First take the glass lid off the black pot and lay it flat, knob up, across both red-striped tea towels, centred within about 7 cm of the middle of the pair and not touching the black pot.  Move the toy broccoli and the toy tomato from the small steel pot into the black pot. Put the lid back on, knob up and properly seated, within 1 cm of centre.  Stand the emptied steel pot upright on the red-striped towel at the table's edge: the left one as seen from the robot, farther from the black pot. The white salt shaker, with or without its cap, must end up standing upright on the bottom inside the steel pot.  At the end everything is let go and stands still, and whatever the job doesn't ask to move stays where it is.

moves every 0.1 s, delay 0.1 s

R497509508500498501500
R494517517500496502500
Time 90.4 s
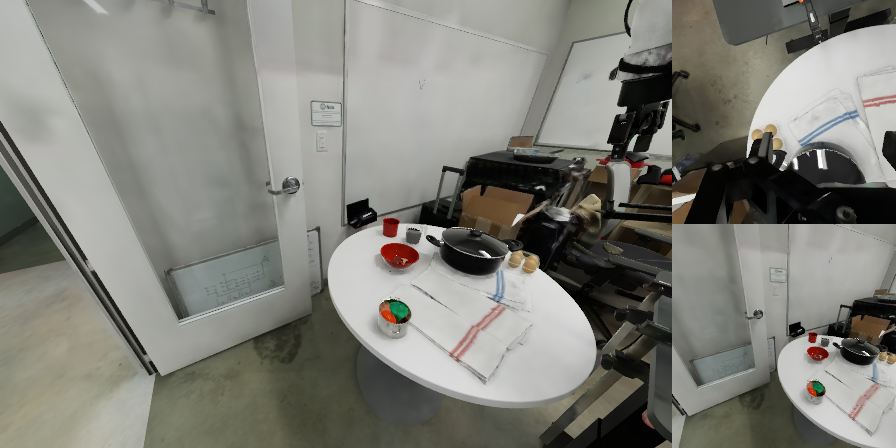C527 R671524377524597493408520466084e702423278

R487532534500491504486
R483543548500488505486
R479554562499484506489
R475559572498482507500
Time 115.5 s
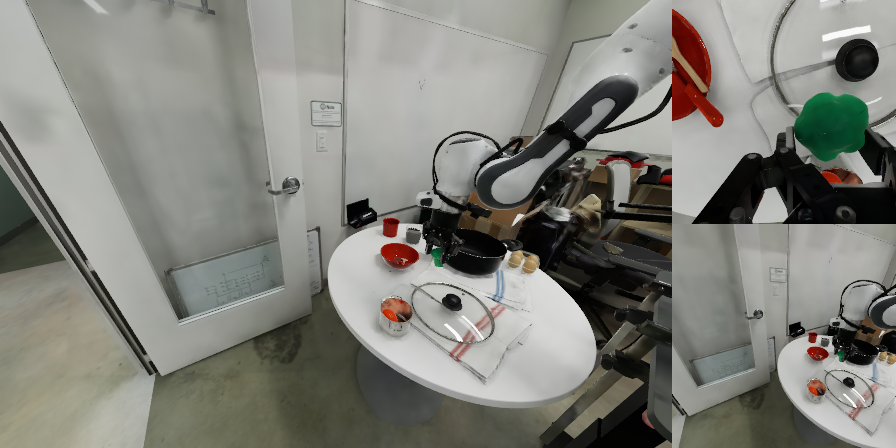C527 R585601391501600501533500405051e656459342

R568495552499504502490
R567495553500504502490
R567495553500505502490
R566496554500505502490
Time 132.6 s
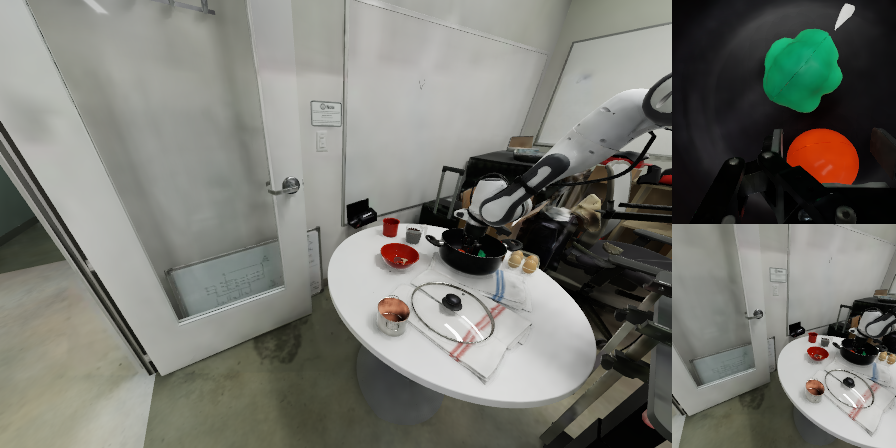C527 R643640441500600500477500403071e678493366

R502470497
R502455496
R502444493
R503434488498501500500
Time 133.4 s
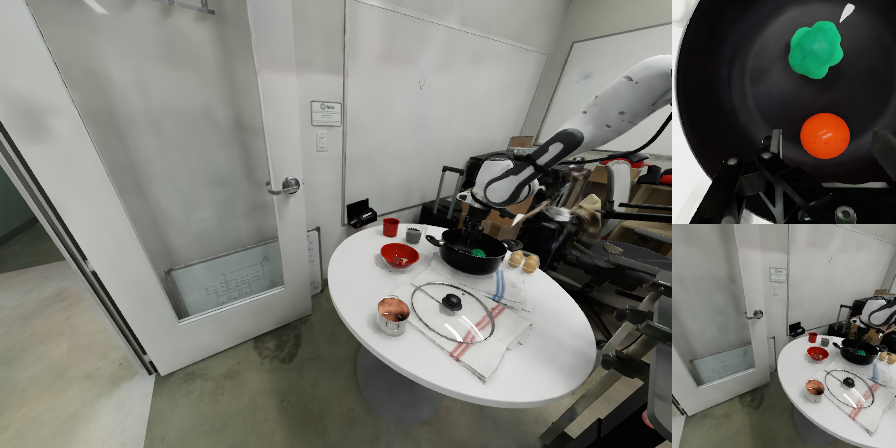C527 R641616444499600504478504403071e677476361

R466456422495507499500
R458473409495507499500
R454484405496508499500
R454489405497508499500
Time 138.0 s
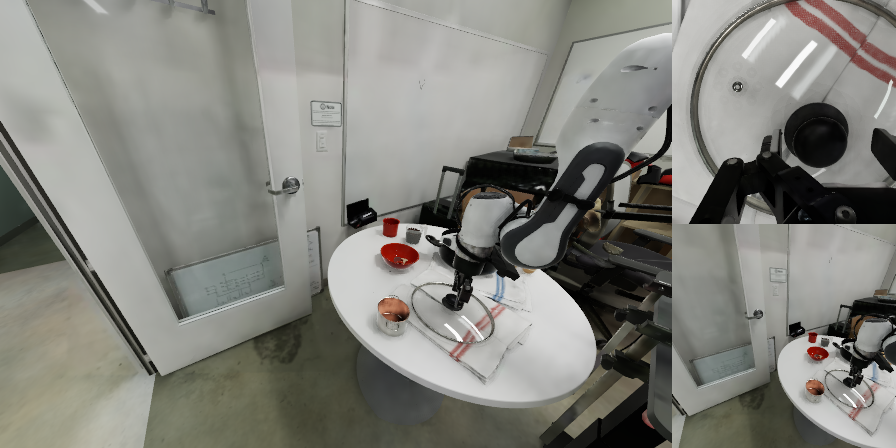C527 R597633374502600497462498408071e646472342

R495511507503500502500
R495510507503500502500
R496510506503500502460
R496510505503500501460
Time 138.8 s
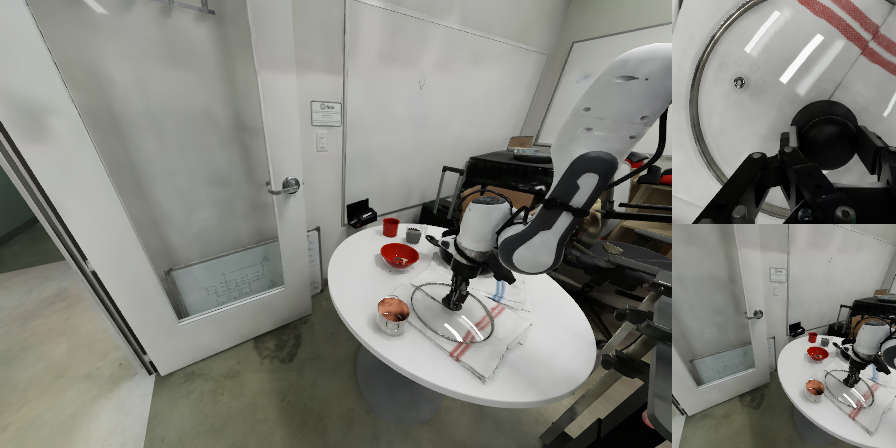C527 R596635375501600500462500407046e644474342

R499504501500500500460
R499504501500500500460
R499504501
R499504501
R499504501
R499504501
R499504501
R499504501
R499504501
R499504501
R499504501
R499504501
R499504501
R499504501
R500491500
R501479499
R501455499
R501432499
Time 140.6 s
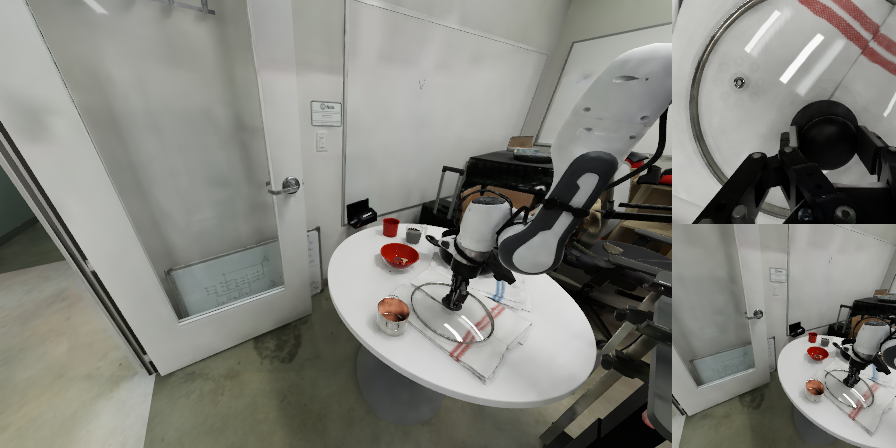C527 R595634376500600500462500407046e645472341

R503409497
R507393494
R516391497498502499490
R525396501498502498490
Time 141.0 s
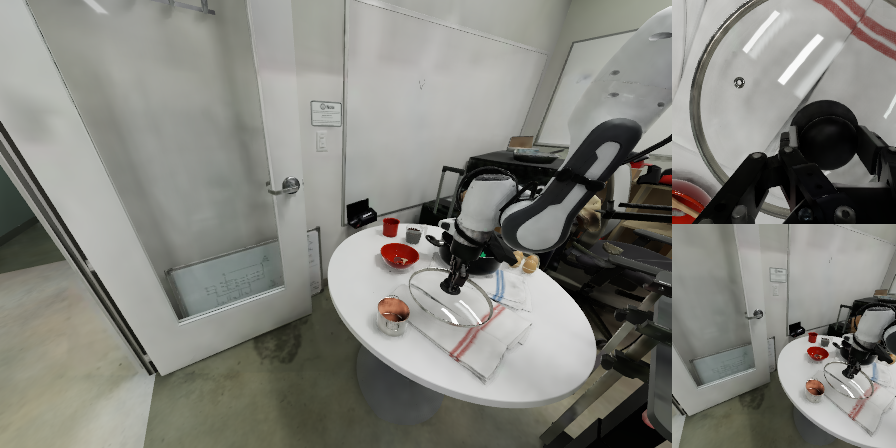C527 R592613379499600502462501408046e650460337

R541421519498503498490
R552444534497502498490
R562467550497501499490
R567482559496501500490
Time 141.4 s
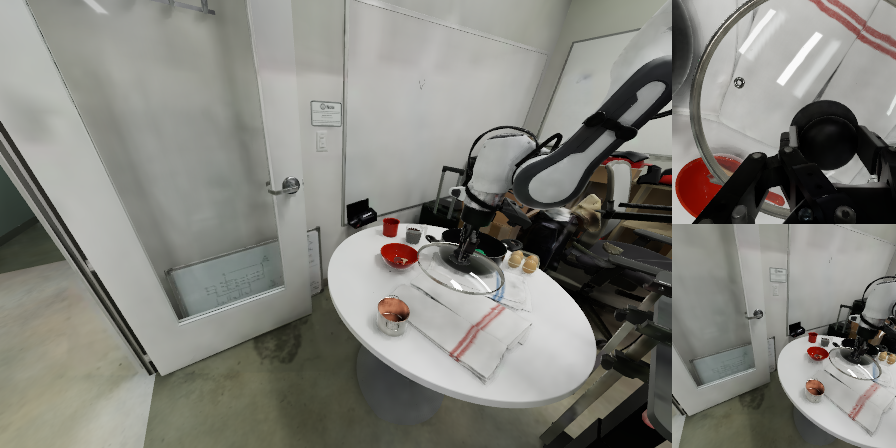C527 R602596390500600503457503410046e661449335

R567488564496501500490
R563489568497501500490
R557490571497501500490
R553491573497500501490
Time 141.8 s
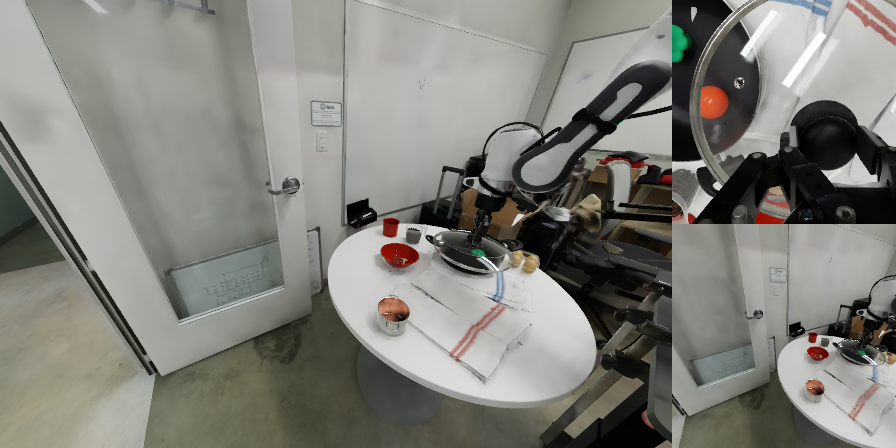C527 R624596411501600503454503411046e671450342

R551492573497500501490
R551493574497500501490
R544503566497500501490
R536512558497500502490
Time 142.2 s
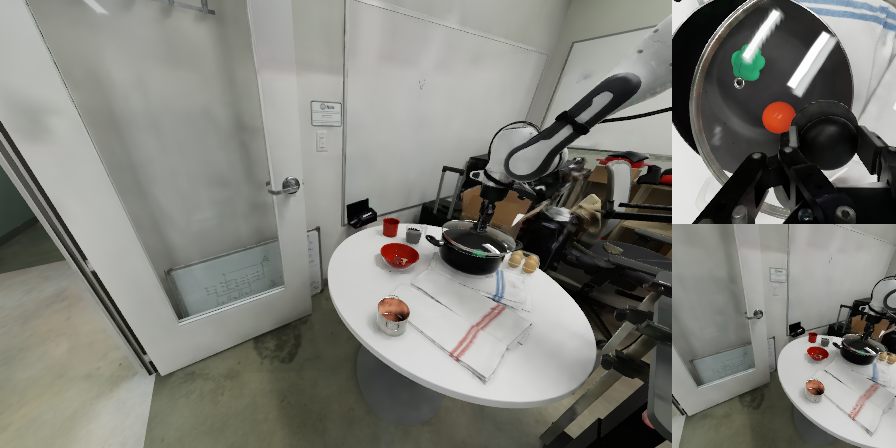C527 R642596433502600503452503413046e678456350

R520520540497499502490
R507525525497498502490
R498516512497498502490
R494504506497497502490
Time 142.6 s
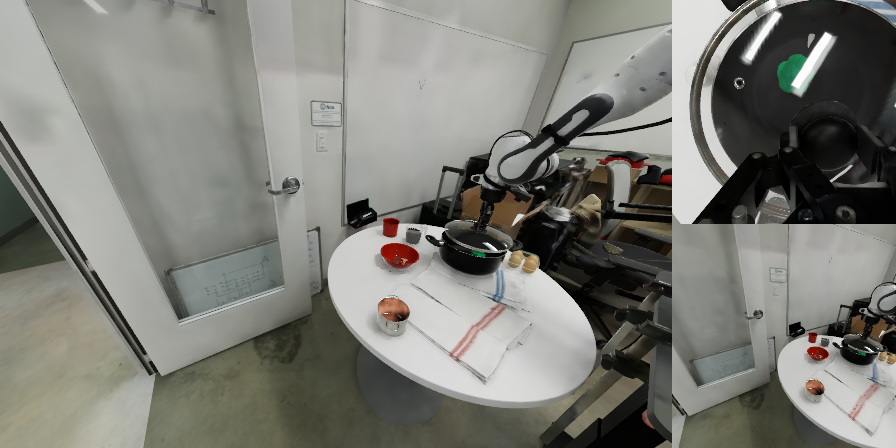C527 R649605443502600502450503413046e680464356

R494492503498497502490
R496483501498497502490
R497482500498498502490
R497482499498498502490
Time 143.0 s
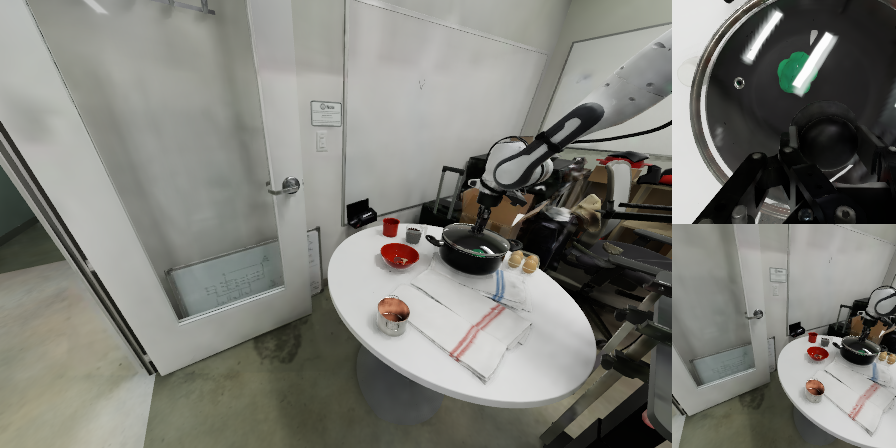C527 R648607444502600502451502413046e680467358

R498483498498498502490
R498483497498498502490
R498483497498498502490
R498483497498498502490
R498484497498498501490
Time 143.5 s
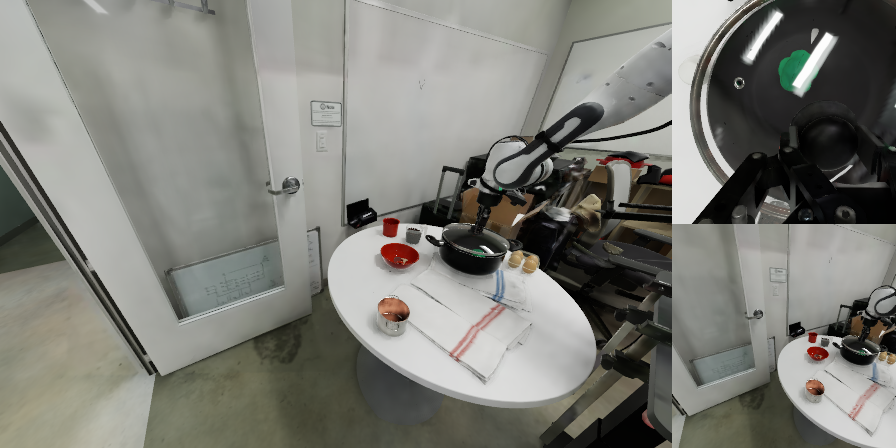C527 R648606444501600502451502413046e680467358

R499486497
R500491496
R501497496
R502501496
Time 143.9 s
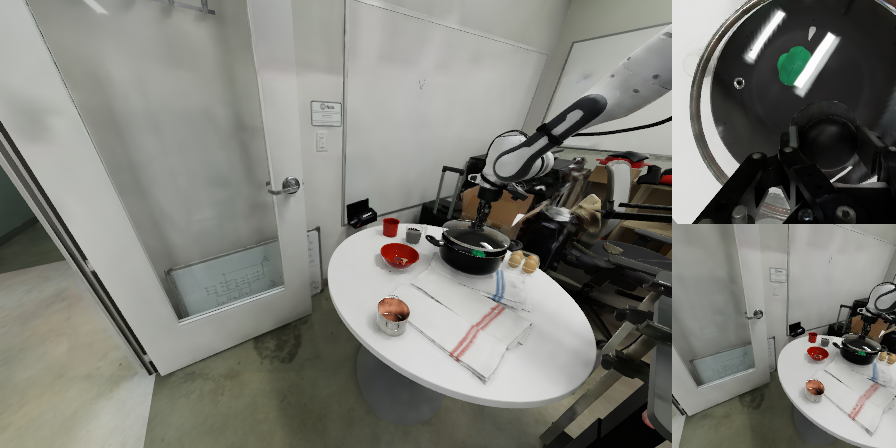C527 R647602444501600501453501412046e680465357

R502504496
R501503497
hold
hold
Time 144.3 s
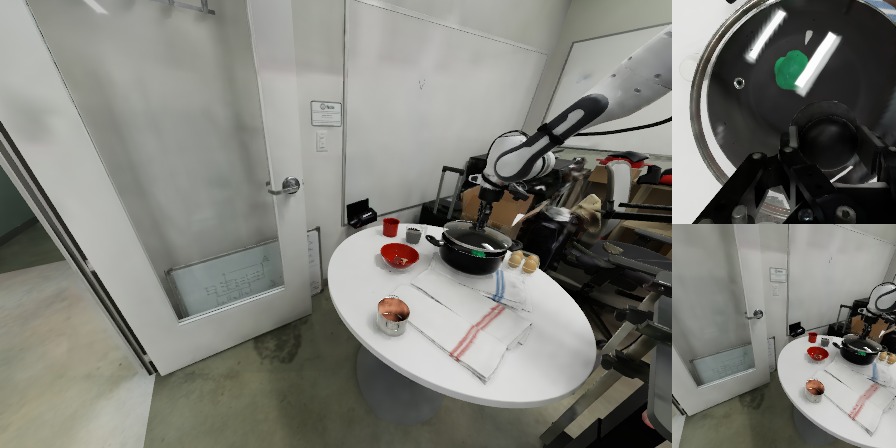C527 R648603442501600499453500412046e681465357

R499500502
R499500502
R500500502
R500500502
R499506505
R497511508
R497517508
R497522508
R497524509
R497523510
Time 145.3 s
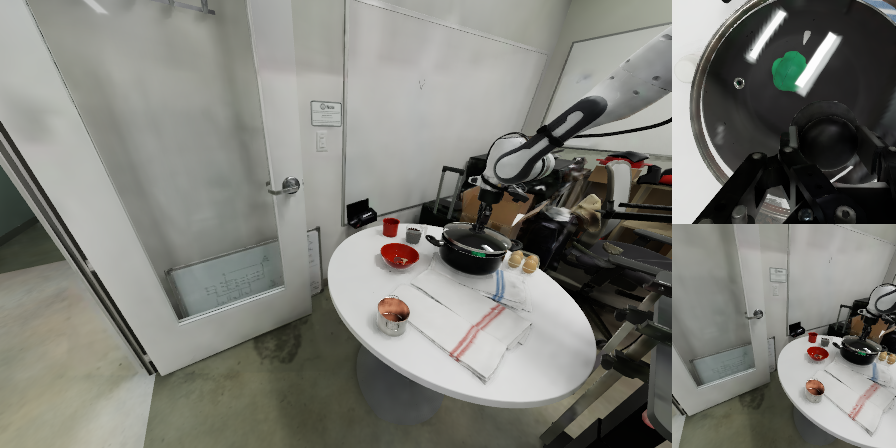C527 R647605442500600499453499412046e680466357

R498520510
R498517511
R499516509
R500516508
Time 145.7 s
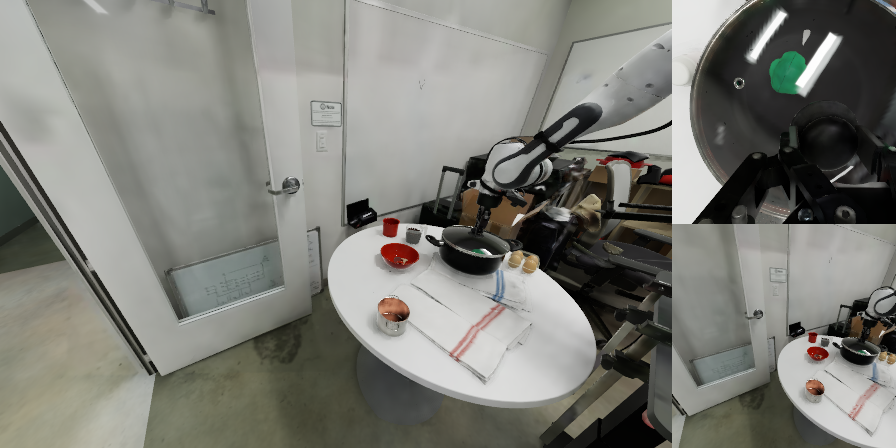C527 R647608442500600499452499412046e680468358

R500514508
R500512508
R500512508
R500512508
R500512508
R500512508
R500512508
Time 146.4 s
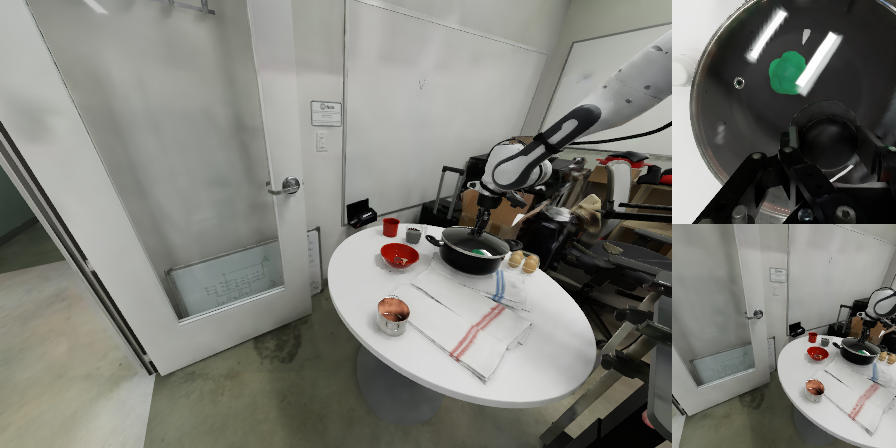C527 R647609442500600499452499412046e680469359

R500511507
R501511504
R499506502
R499502499
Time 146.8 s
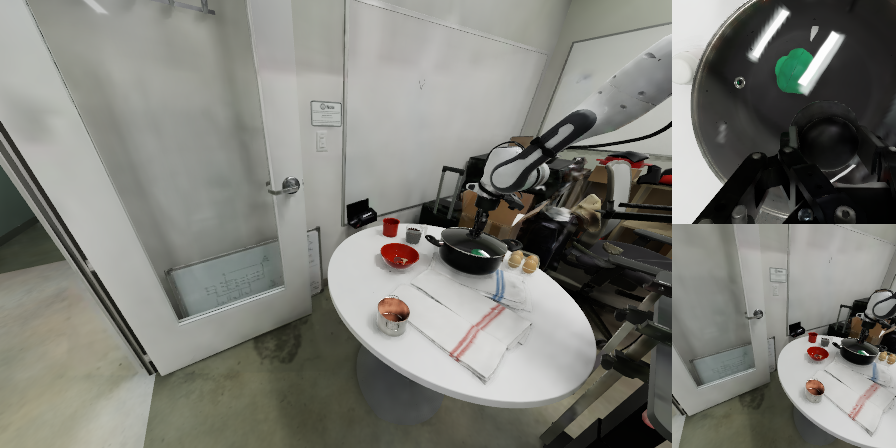C527 R647611444500600500453500412046e680471360

R499502499
R499502499
R499502499499500500517
R499501499499500500517
R499502499499500500517
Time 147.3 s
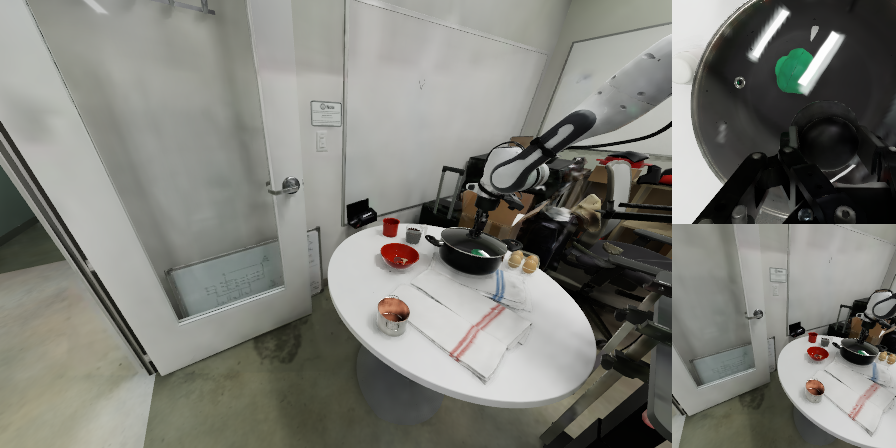C527 R647611444500600500453500412053e680471360

R499501498499500500510
R501486494
R502471492
R497455487499497499500
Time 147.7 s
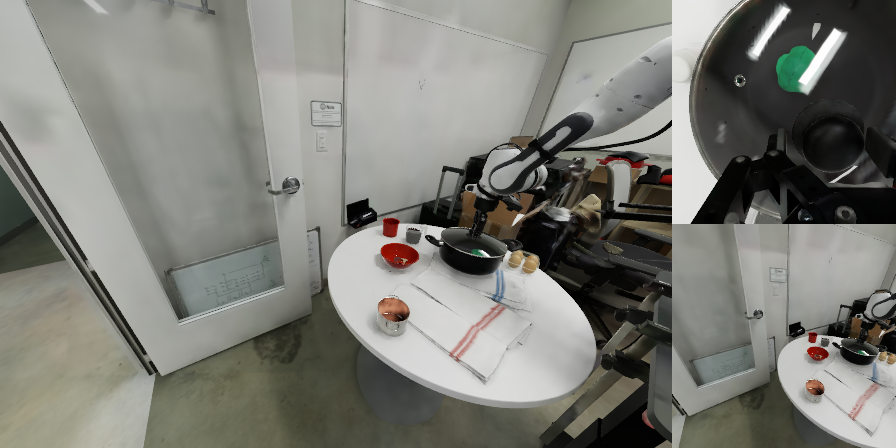C527 R647612445500600501453501412063e680471360

R492444480499493499500
R477452463498489499500
R465464448497486499500
R452480432496483498500
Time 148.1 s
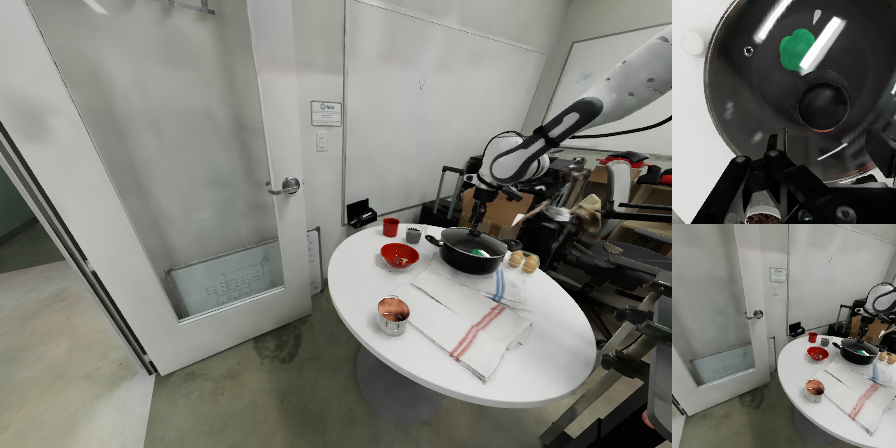C527 R639601443499600503459503409063e678465356

R445491422496480498500
R442496419497479498500
R442497420498479499500
R443495422499479500476
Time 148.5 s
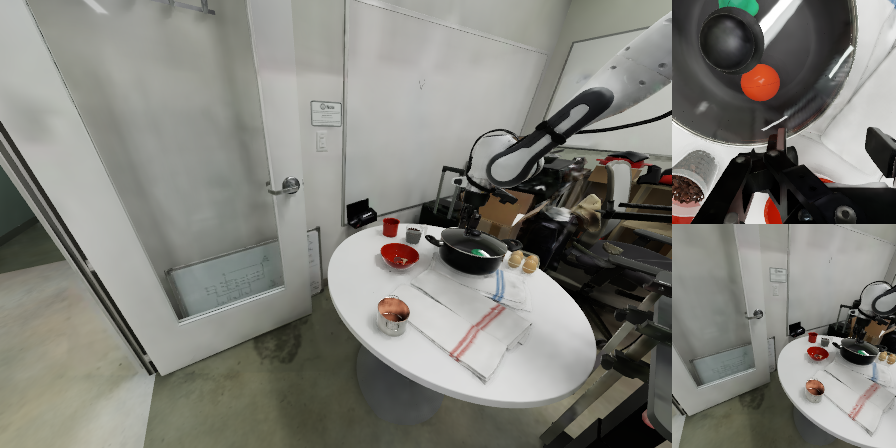C527 R618602424500600500479500402063e671461351

R444494424500480500476
R445493426500480500479
R445493427500481499489
R445494428500481499500
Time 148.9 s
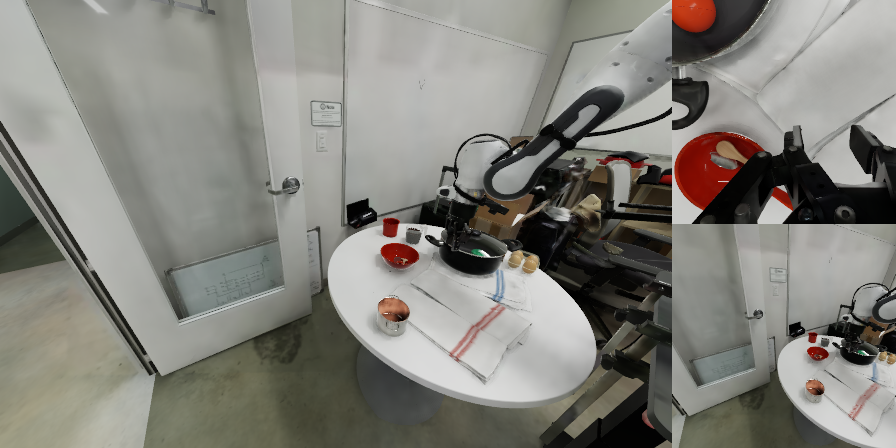C527 R597604403499600500502500400039e662460346

R444494429501481499500
R444496430500481499500
R444498431500481499500
R443501433500481499500
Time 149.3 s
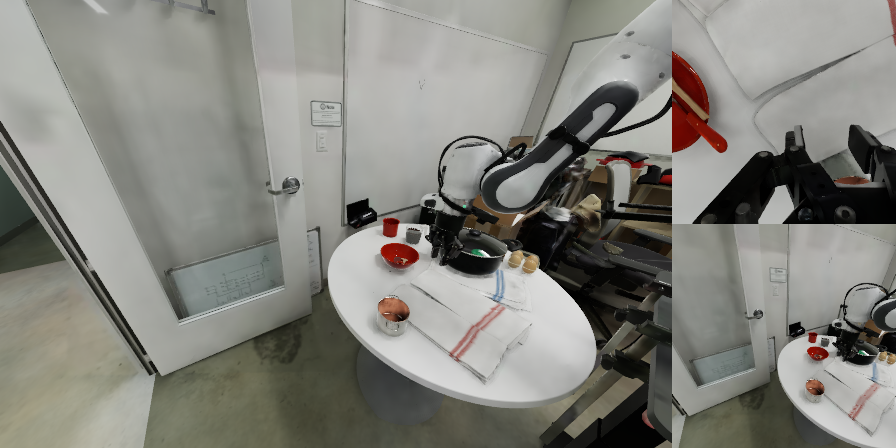C527 R577603382499600500523500403039e653461340

R441503436500482499500
R442509441500482499500
R443515444499483498500
R455532458499488497500
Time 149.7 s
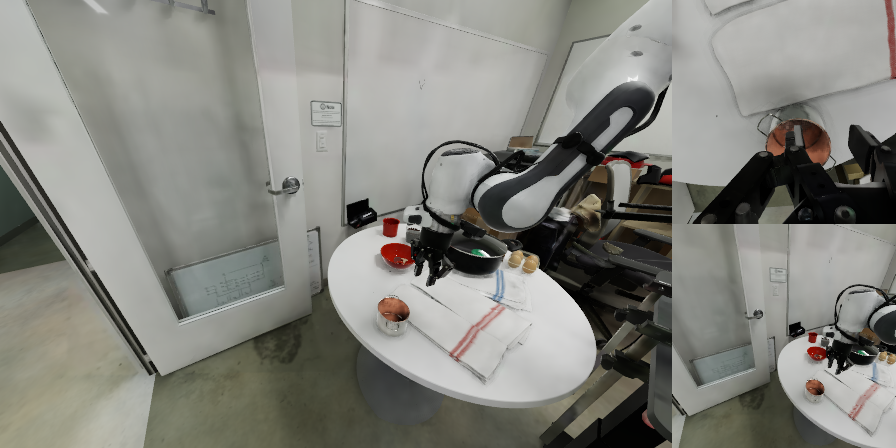C527 R558606362498600501543502410039e643465335

R465547470499492497500
R480549486499496497500
R491545497
R497528504
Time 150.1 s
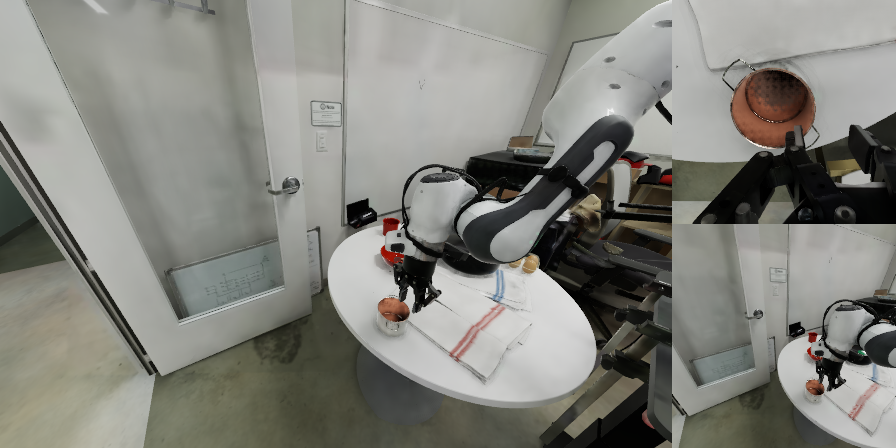C527 R549619353499600499550500413039e636476333

R498511506
R499496504
R502488502
R503487500
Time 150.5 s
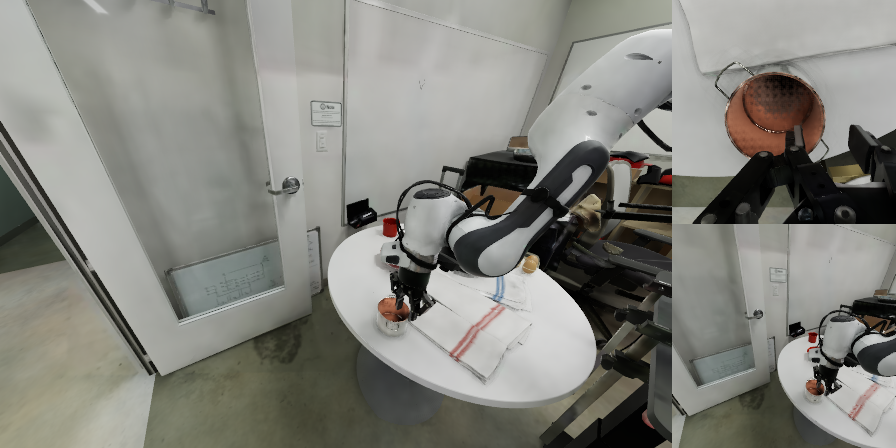C527 R548623355499600499549500413039e634481334

R505488499
R505488498
R505489498
R505489498
R505489498
R506489498
R507491497
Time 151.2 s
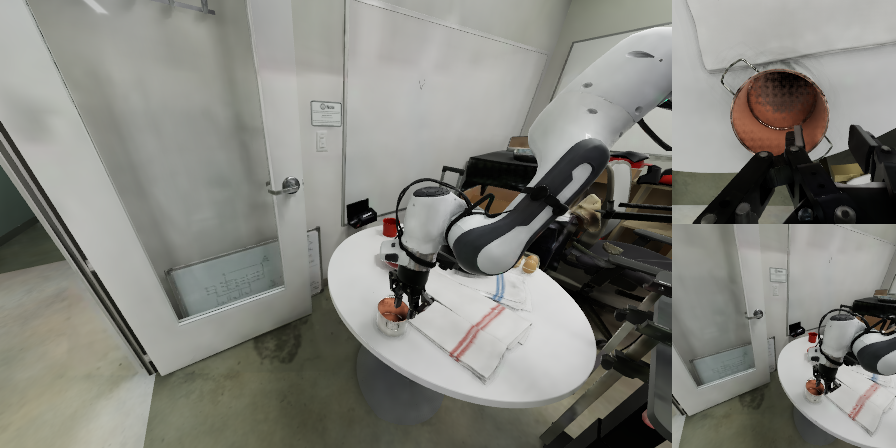C527 R548622355499600500549500413039e634480334

R508494497
R507497497
R504500498
R502501499
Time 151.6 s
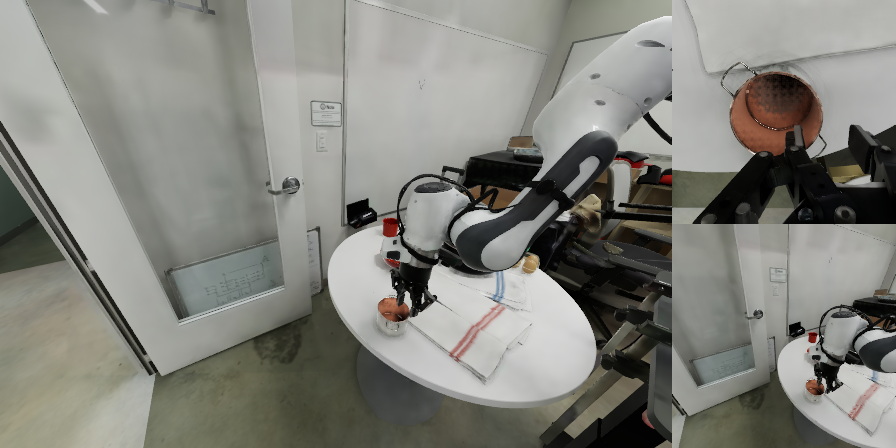C527 R550620354501600500549500413039e635478333

hold
hold
hold
R499501501
R499501501
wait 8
R496510501
R494520501
R494529501
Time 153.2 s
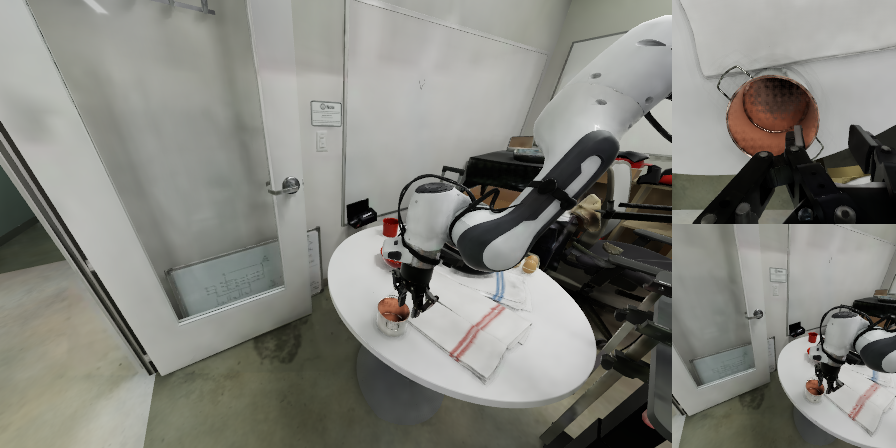C527 R550621354501600500549499413039e635479334

R493537502
R492539502
R491538503
R491531504502500502500
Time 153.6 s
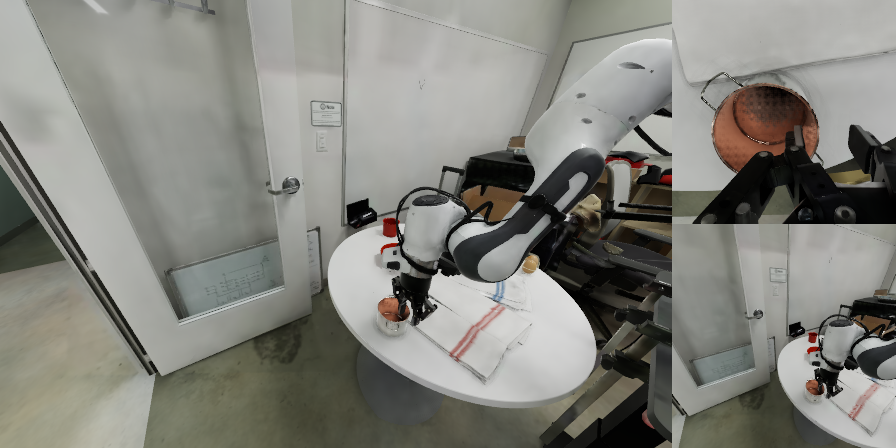C527 R551630353502600498549497413039e633485335

R493524504502500503500
R493516504503500503500
R493510504503500502500
R493506504502500502500
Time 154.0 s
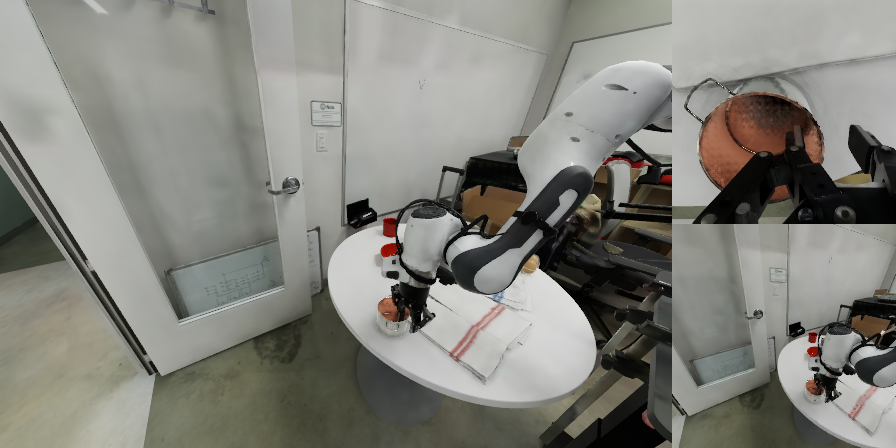C527 R551634353502600498549498413039e632489335

R492504504
R493505504502500502462
R493505503502500502462
R495505503502500501465
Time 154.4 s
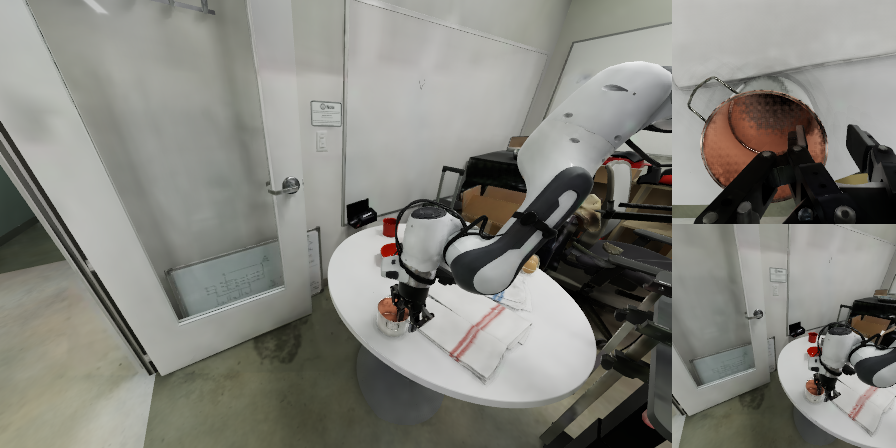C527 R550634354501600499549499413026e632489334

R496505501501500501475
R497503501501500500485
R499501501500500500494
hold
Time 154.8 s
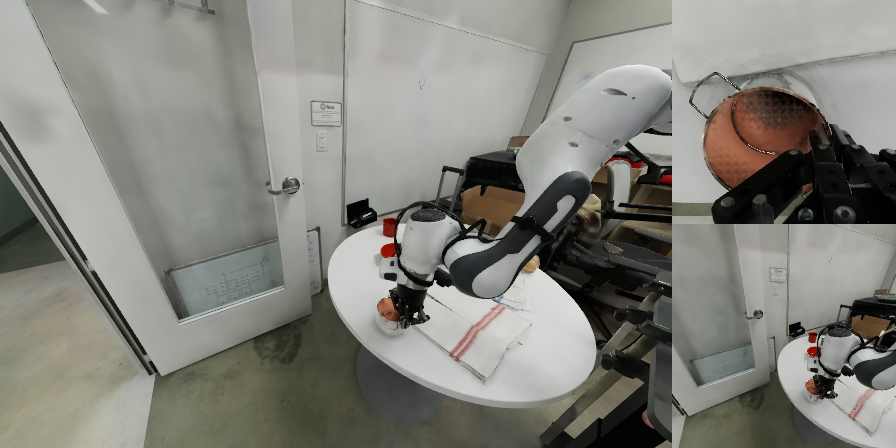C527 R549635354500600500549500413004e631490334

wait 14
R504490498
R506479497
R514466499
R522453499
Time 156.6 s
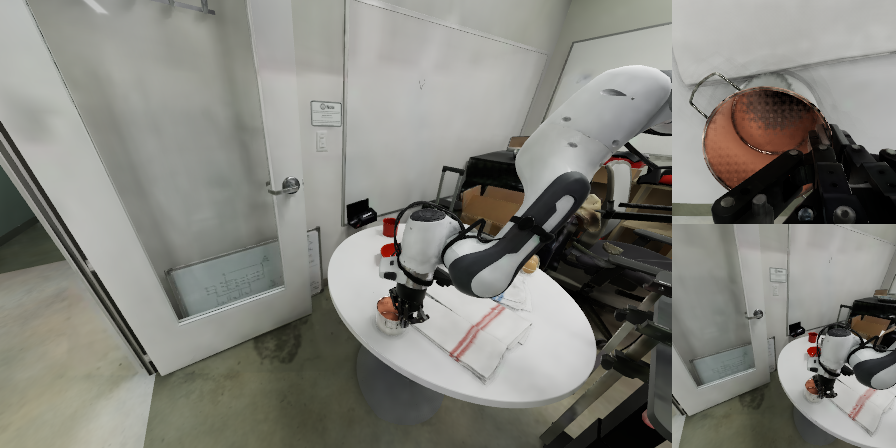C527 R550635355500600500548500412004e632488334

R542453502
R559458504
R575468505
R585476505
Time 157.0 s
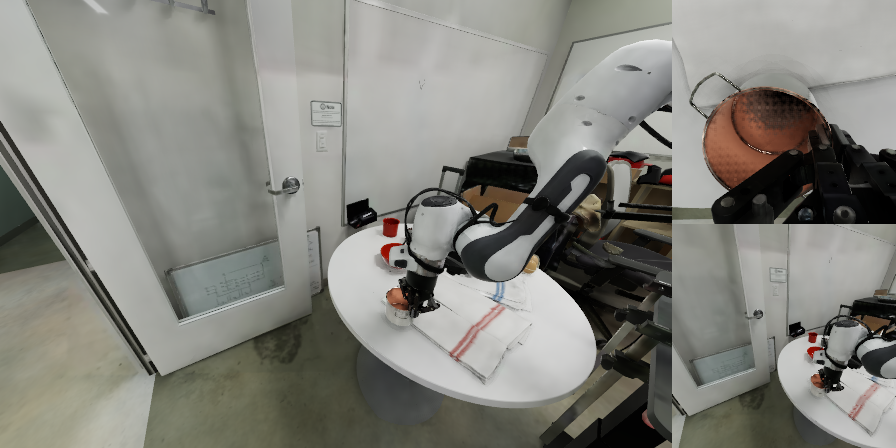C527 R561628358501600500546499411004e637480337

R575489503500497501497
R561498500501497501497
R538505496501497501497
R519510493501496501497
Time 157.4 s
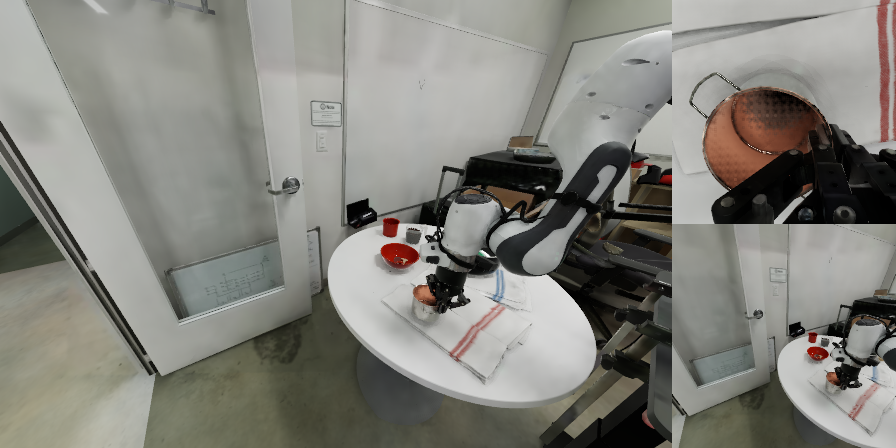C527 R581631362502600499546498411004e643474341

R506508493501496502497
R499507495501497502497
R498505496502497502497
R498504497502497502497
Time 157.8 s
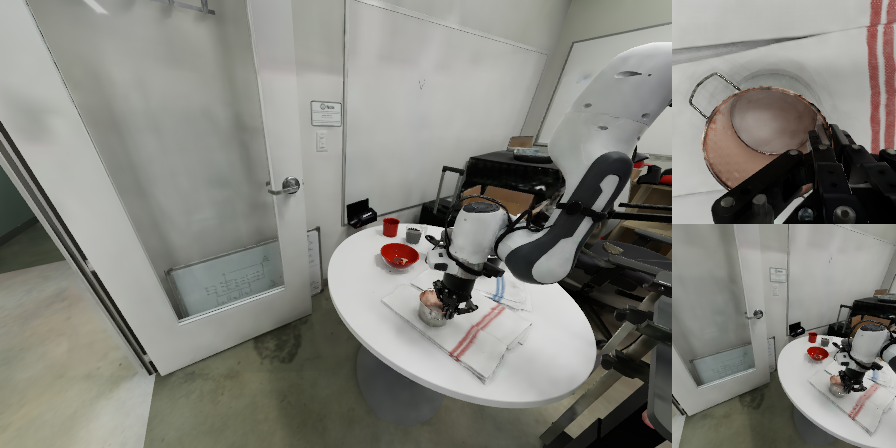C527 R583634360501600499547498412004e643476341

R498503497502497501497
R498503496
R498503496
R498502496
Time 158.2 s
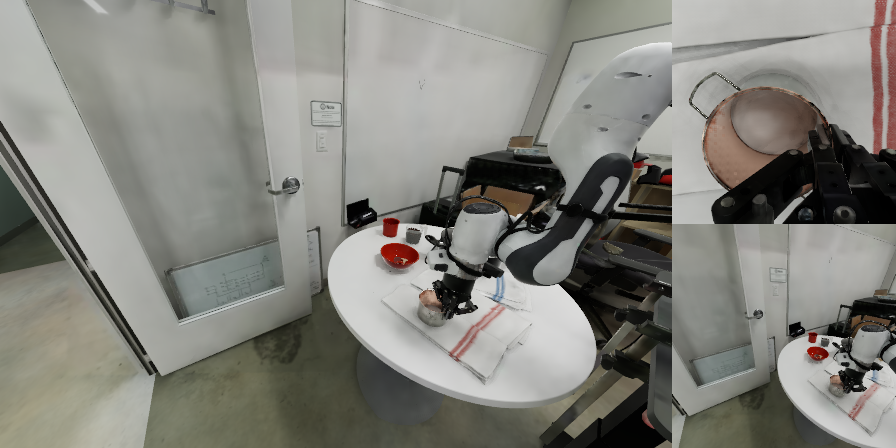C527 R583634361501600500548499412004e642476341

R498502496
R498502496
R498502496
R499502496
R499502496
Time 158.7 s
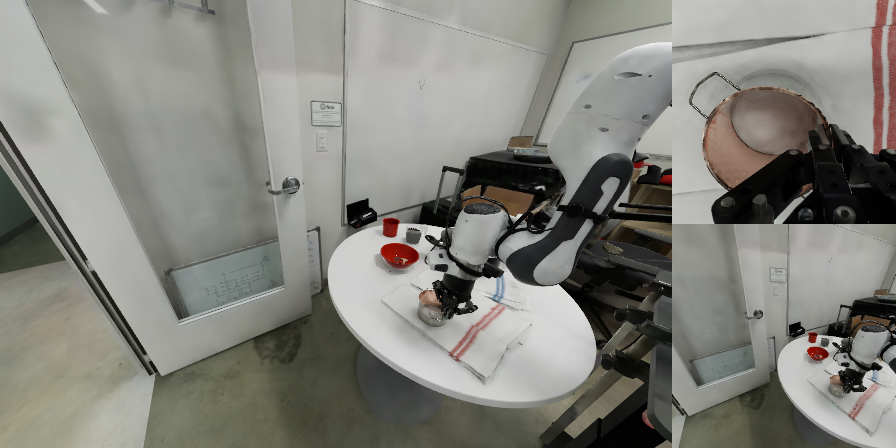C527 R583634361501600500548499412004e642476341

R499502496
R499502496500500501527
R499502496500500501527
R498502496500500501524
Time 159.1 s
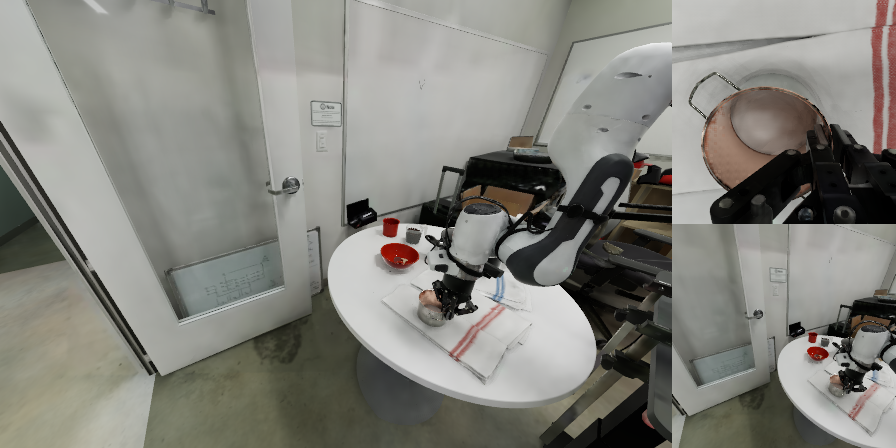C527 R583635360501600500548499413016e642476341

R497499498500500501514
R498482500501500501505
R500467501
R501451501
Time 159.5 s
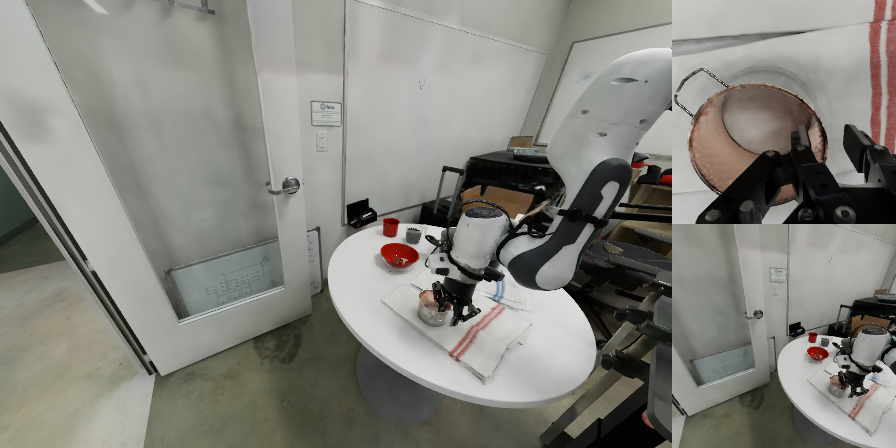C527 R582635360500600500549500413030e642475340

R504437498500499499500
R509420497
R515409498499498497500
R529414510499497497534
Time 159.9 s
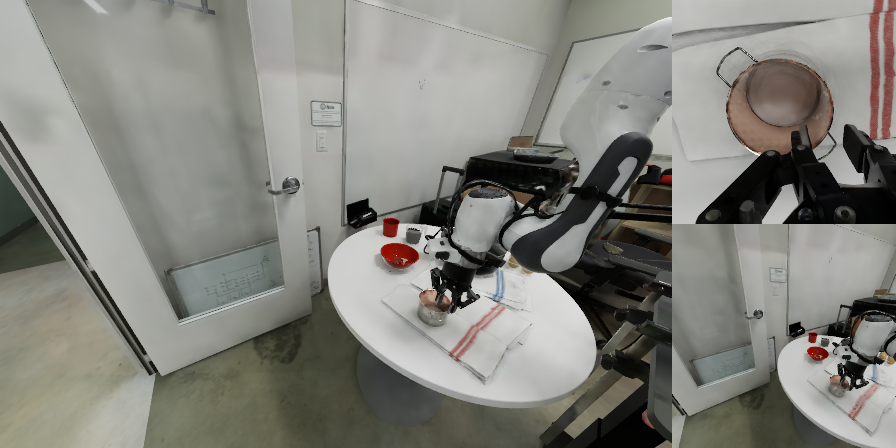C527 R579619361497600501549503413030e648465339

R541424521498496497534
R557449538498495496531
R567471551498495496522
R572485559497494497513
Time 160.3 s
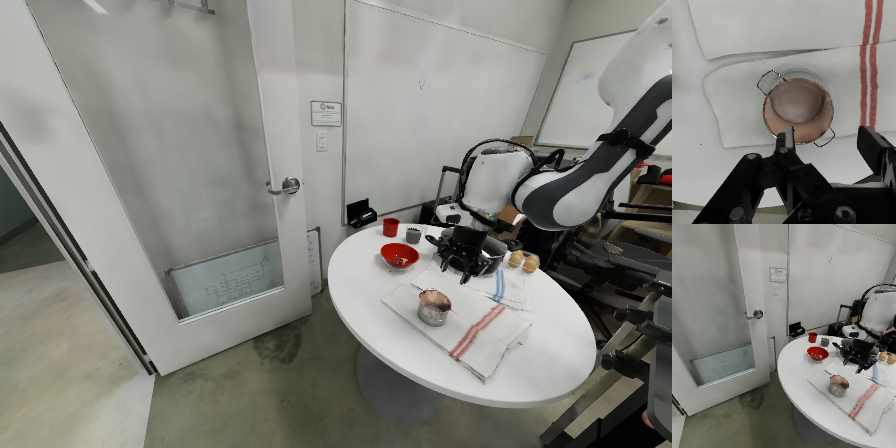C527 R589602374498600503551504414061e660453339

R572491560496494498500
R570491561496494498500
R566490561496494498500
R561490562497494498500
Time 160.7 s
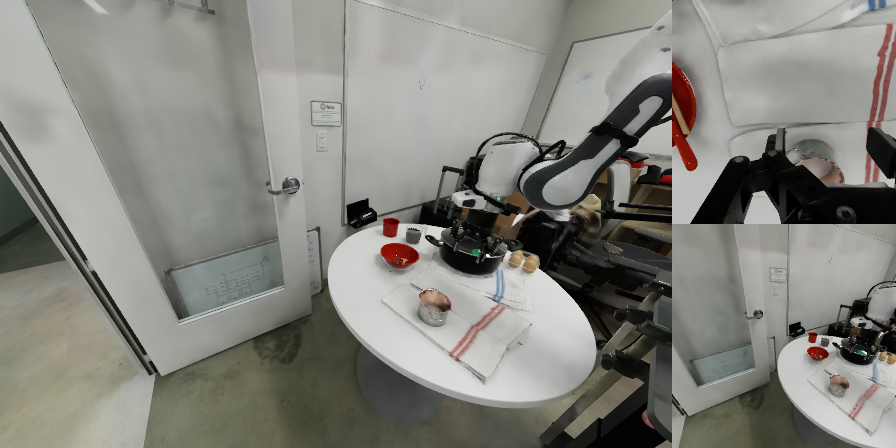C527 R611601395499600503554503416065e672452345

R557490564497494499500
R555492565496494500500
R555495566496494500500
R554496567495494500500
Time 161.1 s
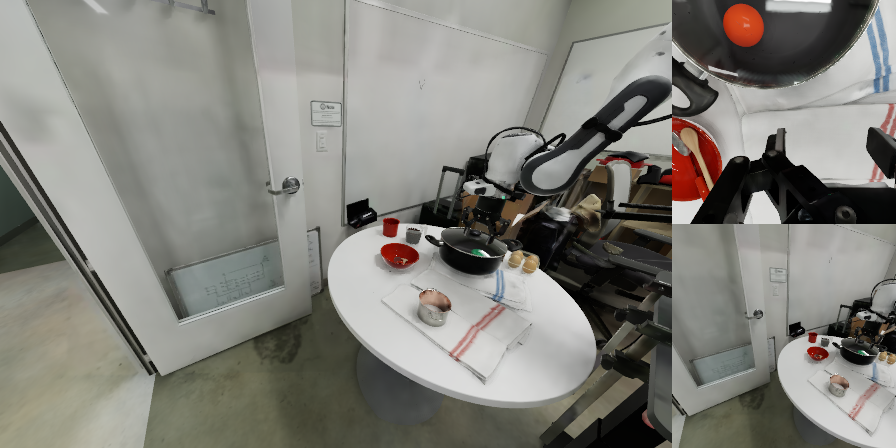C527 R630599417501600504557503418065e683454350

R554497568495494501500
R552498569495494501500
R551498570495495502500
R551498571495495502500
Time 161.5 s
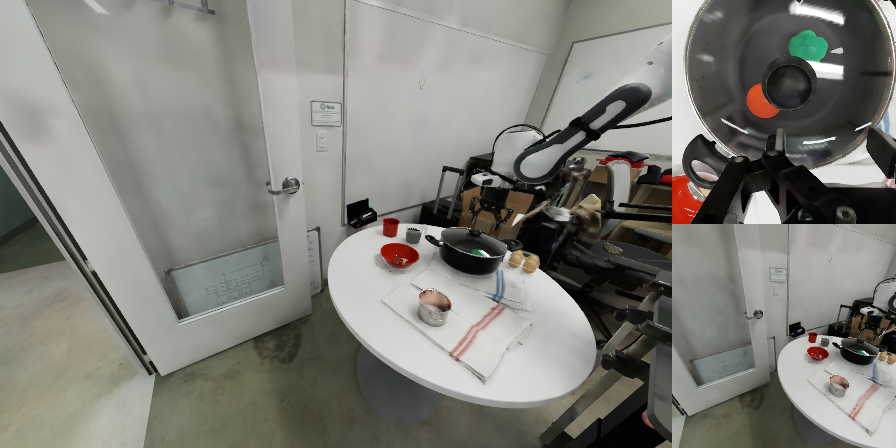C527 R650598438502600504561502420065e692460356

R550498571495495503500
R549499572496494503500
R549501573496494504500
R541517565496495504500
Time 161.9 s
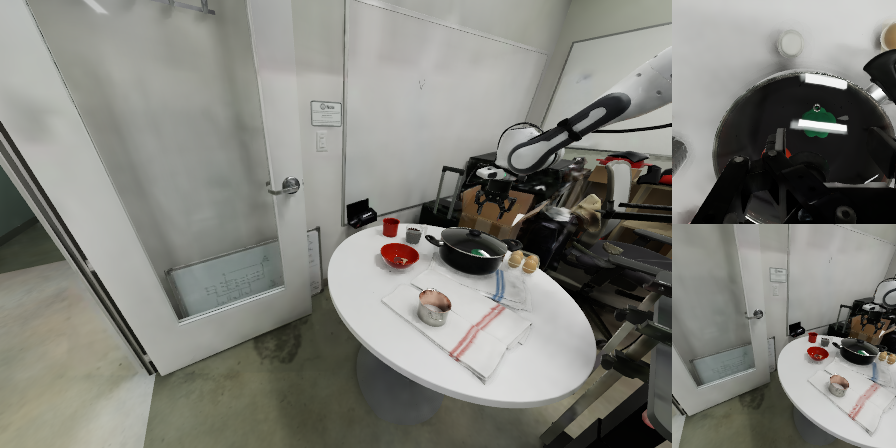C527 R668597460504600504564500423065e698472362

R533533558496496504500
R518554541496497504500
R507569527496498504500
R499563516497498504500
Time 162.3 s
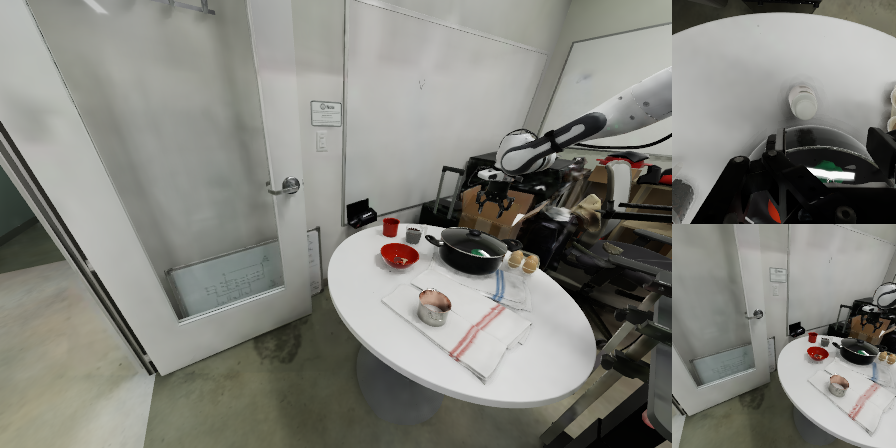C527 R678608473503600502565500424065e700489367

R496550510497498503500
R496526508498498503500
R498507508498498502500
R500493504498498502500
